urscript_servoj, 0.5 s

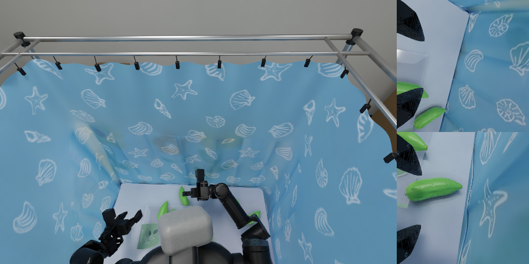R joints -27 -16 30 -95 -102 58 -68, 453 -5 96, 32 32 -89, 9 -95 -30, 83. L joints 60 43 40 -147 80 32 22, 337 318 202, 77 -16 -62, -1 -97 23, 79. Camera -47 -55 1313, 64 -2 -77, -6 -100 -3
servoj([-0.4705, -0.2729, 0.5242, -1.6601, -1.7836, 1.0186, -1.1785]) # right
rq_move(26) # right
servoj([1.0553, 0.7579, 0.6996, -2.5678, 1.4024, 0.5635, 0.3813]) # left
rq_move(37) # left

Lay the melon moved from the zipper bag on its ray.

servoj([-0.6819, -0.2321, 0.6763, -1.3813, -1.6471, 1.1218, -0.8265]) # right
rq_move(23) # right
rq_move(34) # left
